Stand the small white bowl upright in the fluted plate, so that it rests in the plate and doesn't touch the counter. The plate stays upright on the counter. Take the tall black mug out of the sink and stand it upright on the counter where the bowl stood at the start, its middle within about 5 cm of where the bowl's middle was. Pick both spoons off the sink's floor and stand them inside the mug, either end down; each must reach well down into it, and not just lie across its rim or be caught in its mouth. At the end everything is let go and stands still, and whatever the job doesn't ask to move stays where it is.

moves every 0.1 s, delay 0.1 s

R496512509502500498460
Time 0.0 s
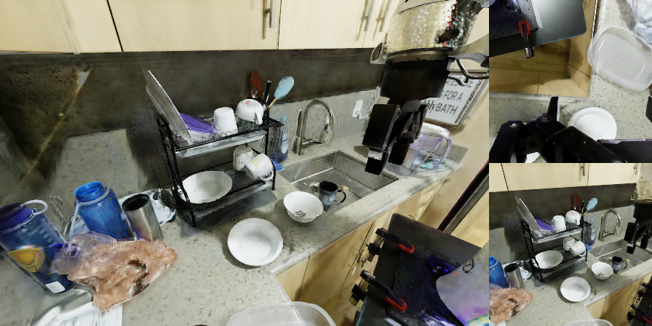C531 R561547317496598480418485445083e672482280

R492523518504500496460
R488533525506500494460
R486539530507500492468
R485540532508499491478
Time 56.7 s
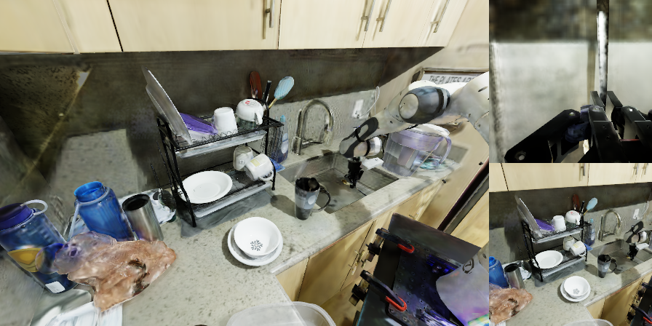C531 R657667467510598483411501455008e643531383

R498451482496499500492
R497472480496499500492
R497486482496499500492
R498493484497499499492
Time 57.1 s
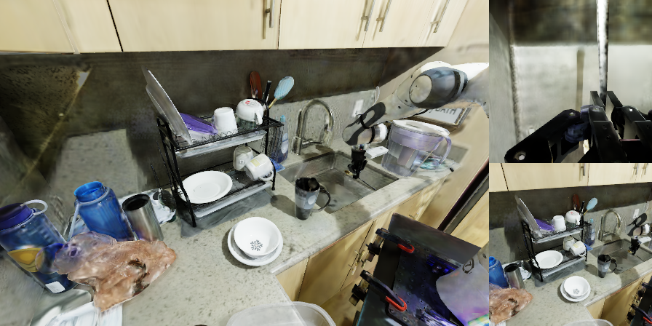C531 R657657465509598483411500455008e642522380

R498493486
R498491489
R498490491
R499490494
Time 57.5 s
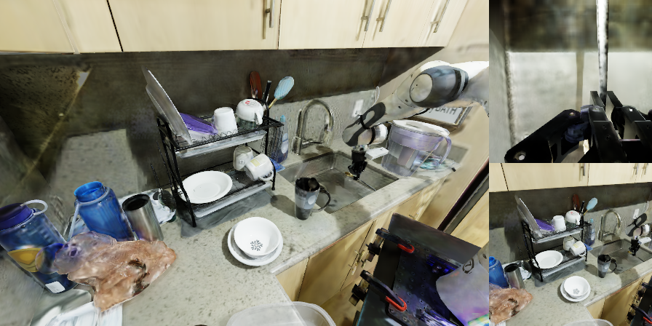C531 R656656463510598481411500454008e642520380

R500493496
R501497497
R502500499
R502503500
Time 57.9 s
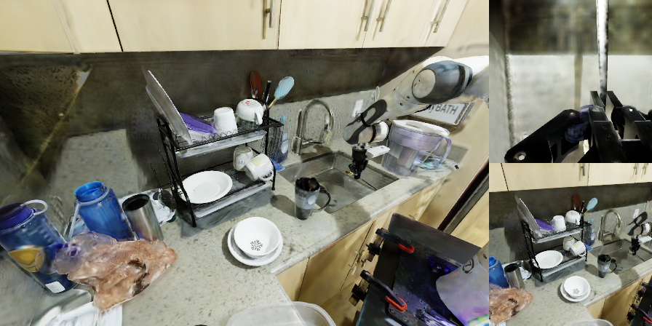C531 R656654462510598481411500454008e641518379

R501503501
R501502502
R500502503
R500502503
R501502503
R501502503
R500502503
R493481497506506499492
R485459492513511497492
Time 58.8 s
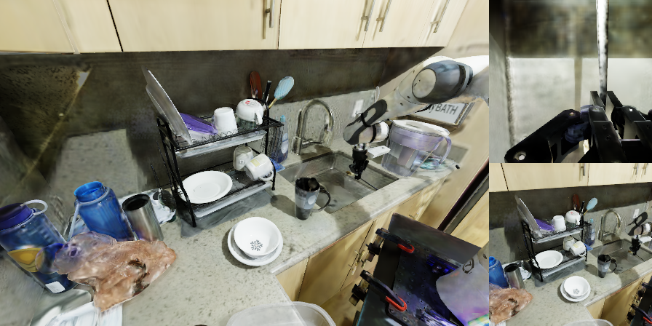C531 R656653462510598483411501455008e640514377

R479439486518516495492
R474423476520519495492
R479437473515515496492
R480436468515516497492
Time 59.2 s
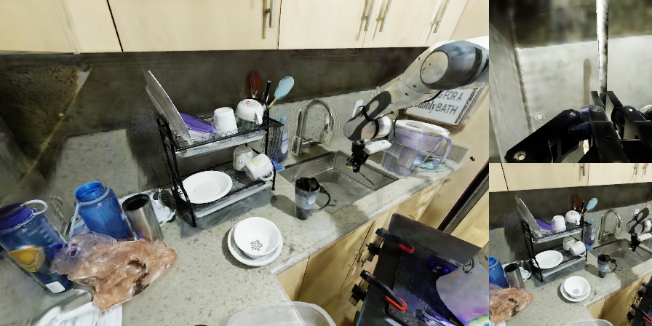C531 R650638463514599496406512467008e636504370

R481437467517517496492
R480432467520520496492
R476426466522520496492
R473423464523521497492
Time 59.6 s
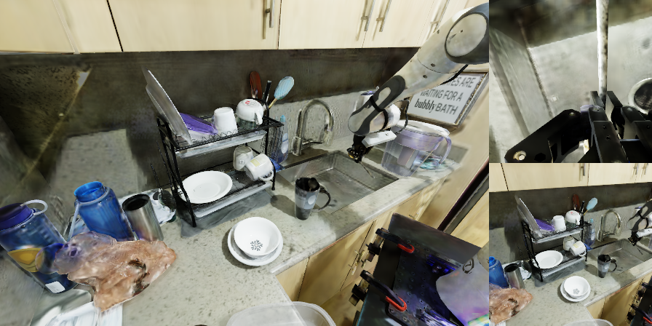C531 R644617458522597513404524488008e632488353

R472422463523521498492
R471424463523521499492
R471426464523520499492
R471433462521519500492
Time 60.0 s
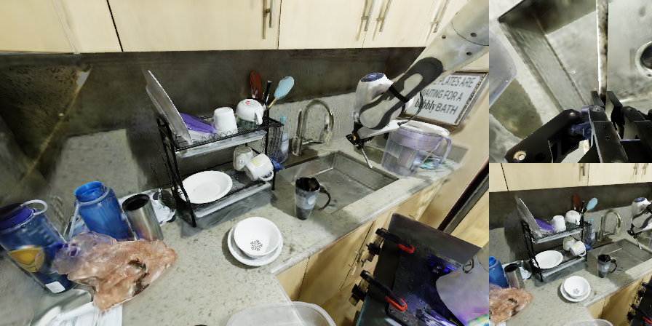C531 R637598453531591529405530509008e633478336

R471439462519519500492
R467445459520519499492
R462449457520519498492
R459459457519517498492
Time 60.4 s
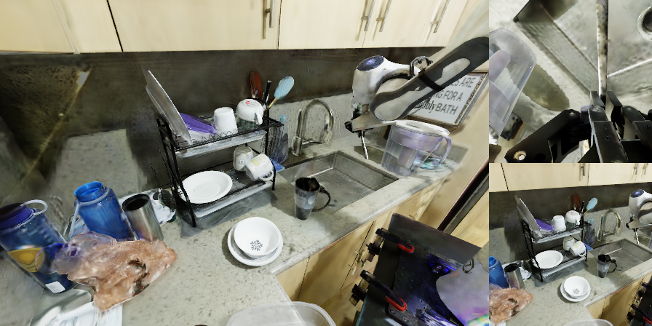C531 R629580445541582540410530531008e639473321

R460468458517515499492
R464475461515513499492
R466483463514512499492
R466488463513511498492
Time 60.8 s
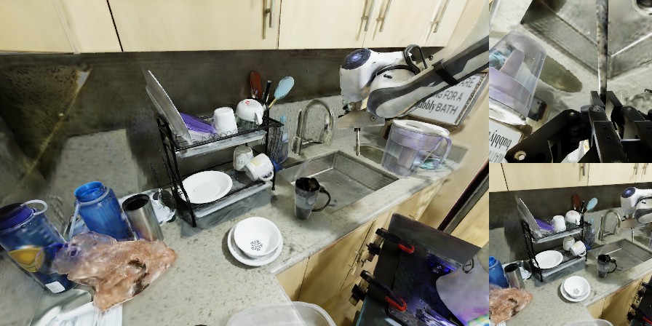C531 R615571434549573547416525549008e641471313

R465491464512511498492
R464494464511510498492
R463496464511509498492
R464498465511509498492
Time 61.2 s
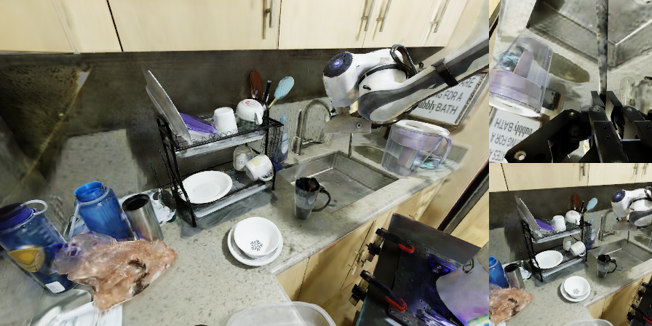C531 R604568424556566550422522559008e639471311

R463500466510509499492
R461502466510510499492
R460503467509510499492
R459503467509511499492
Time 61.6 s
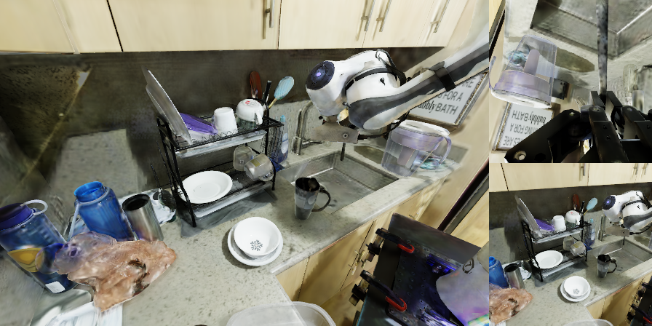C531 R594566415561559553427516566008e634472311

R458504468508511498492
R458504468508511498492
R457505468508511498492
R457505467508511499492
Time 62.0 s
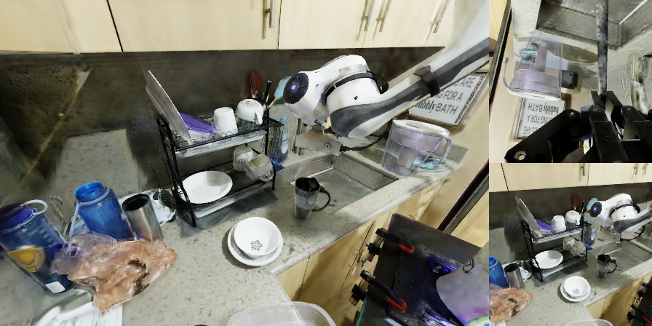C531 R584566407566553553432512573008e627473314

R457505467508511499492
R457505467508511499492
R457506466508512498492
R459514467507511498492
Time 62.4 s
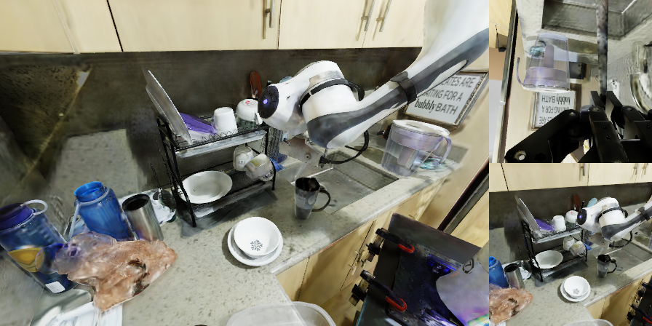C531 R573565398571546553439505579008e617476317

R460522469507511499492
R470535476505509499492
R479545483503507500492
R487552488500506500492
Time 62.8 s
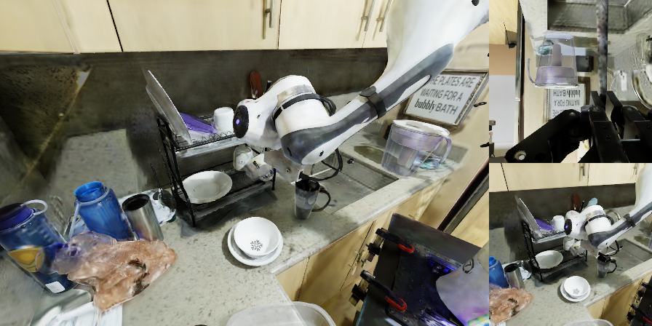C531 R563571392575541552443500582008e607480321

R492554490499505500492
R492554491499504501492
R491553491498503502492
R491549491498502502492
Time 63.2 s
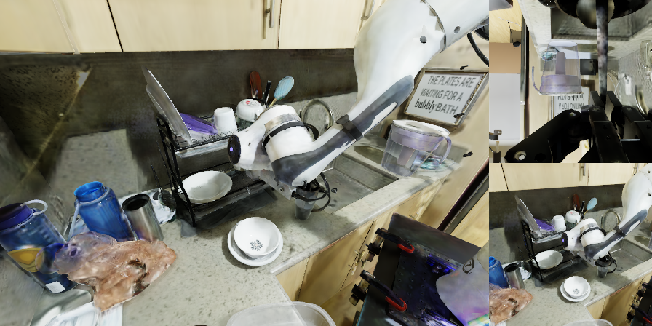C531 R562587391577539550445501584008e598486326

R491543492498502502492
R491536492499502503492
R492530493499502503492
R493522494499502503492
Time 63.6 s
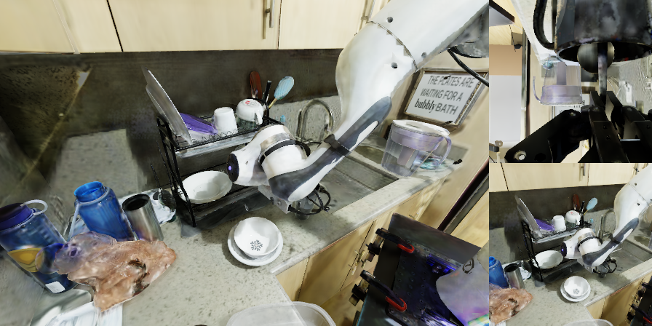C531 R561596390577539550446501584008e594490328

R494519495499502502492
R495517495499502502492
R496517495e490506495
R496518495e490506494
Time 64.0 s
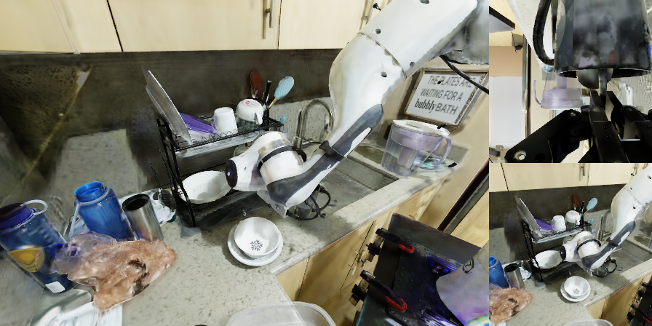C531 R561599390577539550446500584008e591492329

R497518494499501502492
R497517493498502502492
R497515493498502502492
R498513493498502503514
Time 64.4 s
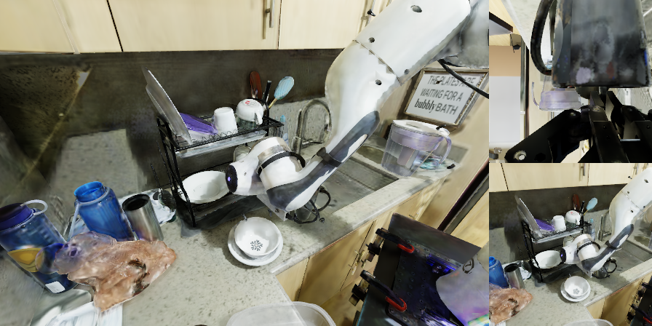C531 R560602390577539551445500584008e590493328

R498511493498502503511
R498509493498502503510
R498508493498503502500
R498508493498503502500
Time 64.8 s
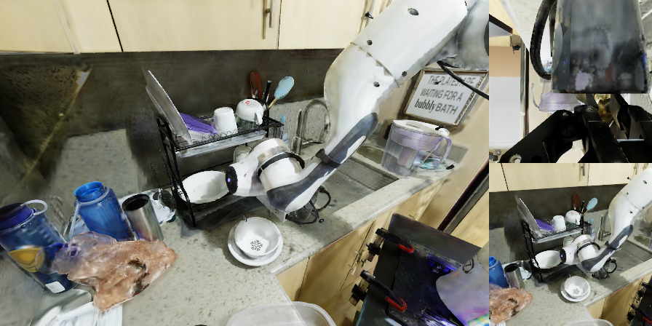C531 R560602390577539550445500584018e589493328

R498508493498503502500
R498507494
R499505496
R499503498
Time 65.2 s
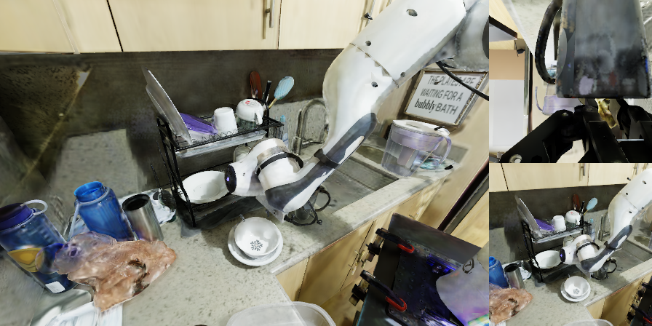C531 R560604389577541548447501585018e589494328

hold
hold
hold
hold
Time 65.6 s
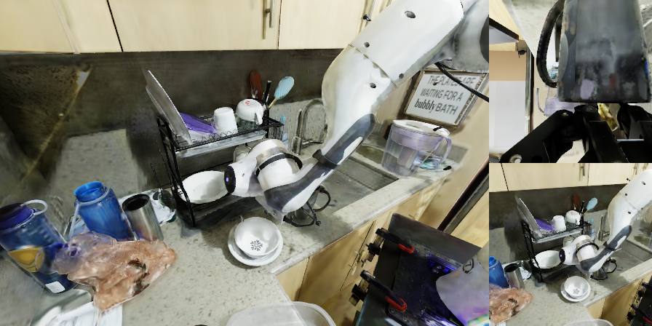C531 R560604389578541548447501585018e588494328

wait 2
R486486491
R471472482
R464456477500499500540
R462445474500499499540
R471444478499499498540
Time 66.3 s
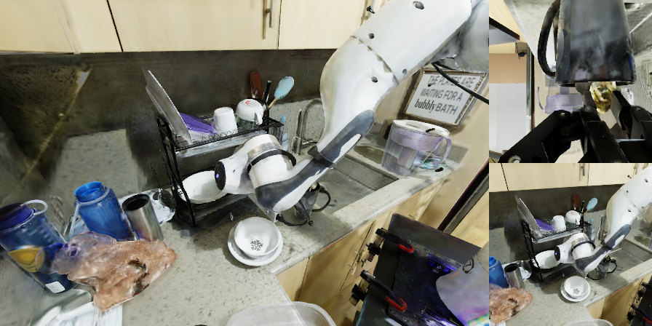C531 R551597384577542549447498585030e588494325

R479446484498500498540
R490461491497500498540
R498476497497500498534
R503487499497500497525
